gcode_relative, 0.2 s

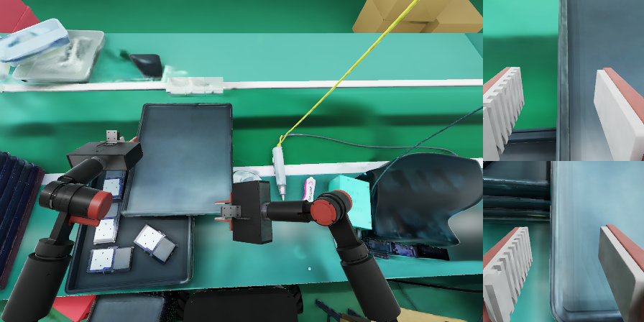R 530 62 180, 15 70 -69, 98 -1 20, 37. L 753 349 192, 76 -1 -65, -2 -100 0, 36. Camera 424 23 763, 40 -4 -91, -4 -100 3

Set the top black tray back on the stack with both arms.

T1 G91 G1 X0.0 Y0.0 Z0.0 A0.0 B0.0 C0.0 S35.1
T2 G91 G1 X2.5 Y-1.0 Z-10.3 A0.0 B-0.3 C0.0 S35.5
